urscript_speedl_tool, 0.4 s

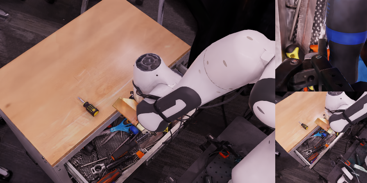R 29 1090 562, 0 100 1, -74 0 68, 38. Camera 1088, 0 85 53, 100 0 0

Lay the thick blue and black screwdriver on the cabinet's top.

speedl(in_tool([-0.024, 0.220, -0.123, -0.01, 0.01, 0.10]), a=5)
rq_move(254)
